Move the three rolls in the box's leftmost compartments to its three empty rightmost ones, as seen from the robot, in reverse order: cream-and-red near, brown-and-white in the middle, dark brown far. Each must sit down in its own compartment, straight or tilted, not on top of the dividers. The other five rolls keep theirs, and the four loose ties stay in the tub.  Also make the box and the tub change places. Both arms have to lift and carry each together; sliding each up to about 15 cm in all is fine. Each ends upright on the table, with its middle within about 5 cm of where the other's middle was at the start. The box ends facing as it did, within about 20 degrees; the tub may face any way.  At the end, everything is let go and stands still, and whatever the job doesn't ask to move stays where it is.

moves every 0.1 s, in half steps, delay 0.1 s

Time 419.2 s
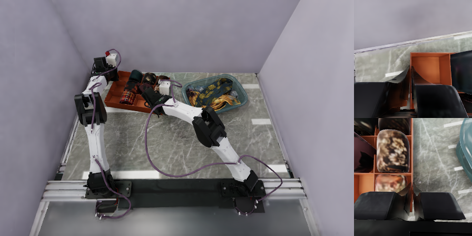C560 R481707401514561578599500483002 L405707453512557582599501485003

R503518491494500498499 L504504495
R503518491494500498499 L503504497
R503518491494500498499 L503504497
R503518491494500498499 L503504497
R503518491494500498499 L503504497
R503518491494500498499 L501504496
R501498492494500498499 L499502496
R498482493494500498499 L497500497
R496470494494500498499 L497498497
R495460496494500498499 L499498497
R494454498 L497498497
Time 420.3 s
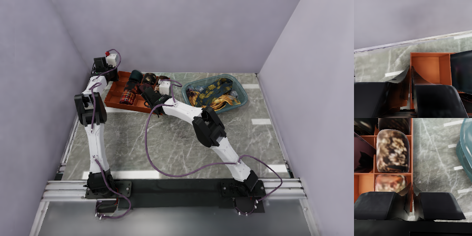C560 R481707400514562577598499483002 L405708453512557581599500485003

R494448500 L496496499
R493444502 L496496499
R494446504 L494496500
R494450506504498501514 L494496500499500502525
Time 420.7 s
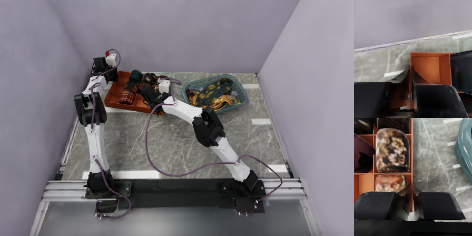C560 R481705400515564575598498482002 L405708453513557581599499485003

R491454507506498502514 L493496502499500502525
R491454507506498502512 L491496501501502504521
R493458508506496500500 L487492506502504511500
R496464505505496498500 L485494507504504512500
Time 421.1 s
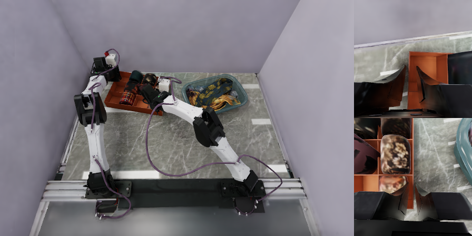C560 R481703400515564575598499481015 L407708452515558580599494486026

R497470503503496497500 L485496505504504512500
R499474502 L487506502502502511500
R503472499 L490500503501500509500
R508474495 L494492506500500506500
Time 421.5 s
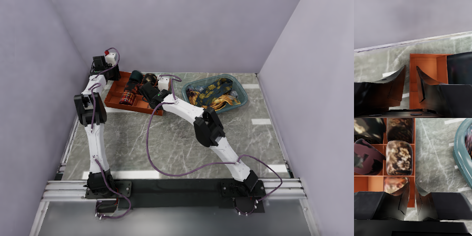C560 R480700401514563576598500482015 L406706453515557581599497484026

R506478494 L494492506
R506476496 L496492505
R503476497
R503476497
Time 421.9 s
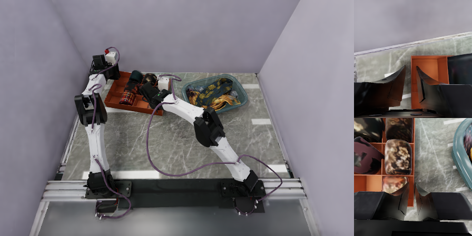C560 R480701400514564576599498483015 L406705454514557581599499483026

R503476499
R503476499
R503476499
R503480499
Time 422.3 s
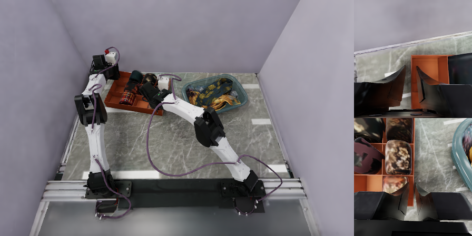C560 R480699400514563576599498483015 L405705453514558580599499484026

R503490499
R503502497
R503512497
R503514497
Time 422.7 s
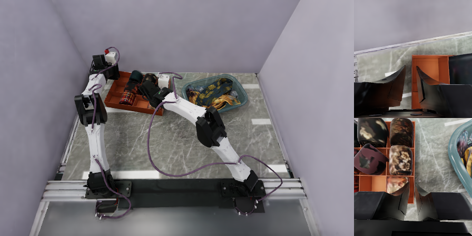C560 R480696401513562577599500483015 L405705453513558580599500484026

R503514497
R501512498
R501510498
R500508500
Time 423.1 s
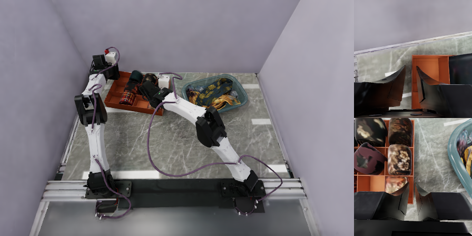C560 R481696400514562577599499483015 L405705453513558580599500484026

R500508500
R498508499
R498508499
R500508500
R500508500
R500506500
R498506499
R500506500
R500506500
R497490503 L499480504
R494476504 L499462508
R496446501 L502426505
R498422495 L506404494
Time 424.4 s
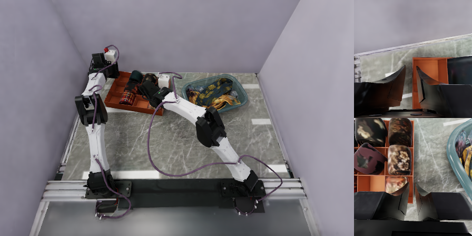C560 R481694401514563577599499483015 L405701455513557582599500484026

R504412472498500499540 L510394467494500498500
R509410452497500497540 L510396448491498497500
R510424438496500494540 L508416424484498496540
R506418432497500497530 L507390415491498497540
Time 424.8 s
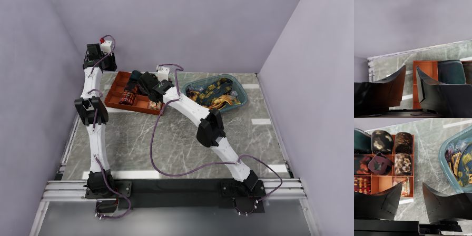C560 R481683399514562577599499483055 L405688454513556582599500484032

R503416444501502503525 L505374427500500500540
R506414460504504508512 L503362450512500502519
R511434476504504508500 L501392473514500503514
R512450485502504505500 L499442478506500500500
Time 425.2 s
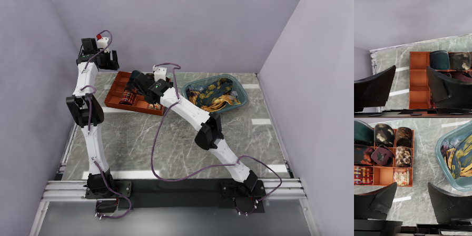C560 R480676391515563576599496485082 L406676445513559580599499485081

R507460492504504506500 L499474485
R506460496505504508500 L499484485
R503472499504504508500 L498478487
R503478497502502505500 L498476487
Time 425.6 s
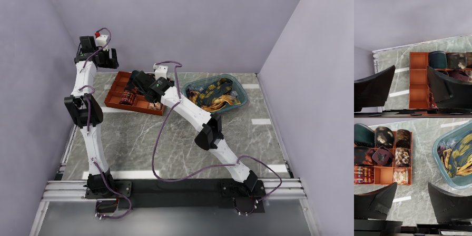C560 R481674390515563576599496484082 L406674444513559580599499485082

R503476499502502505500 L499466491
R500480500502502505500 L498462493506500500500
R500480500 L498464495506500500500
R498494499 L499480497
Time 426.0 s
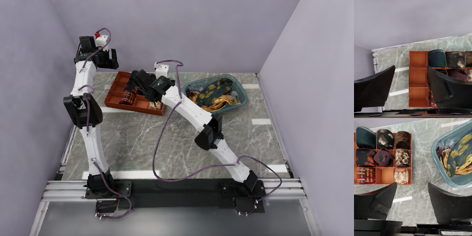C560 R481670390514563577598499483082 L407672443513559580599499485082

R500514500 L498498499
R500522500 L499514502
R497520501 L499520502
R497518503 L501518503
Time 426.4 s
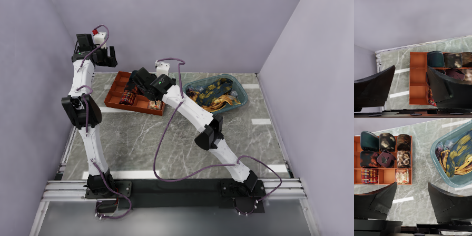C560 R481668390514562577598500482082 L406669443513557581599500485082

R497516503 L501516503
R497510501 L501512503
L501510504
L501510504
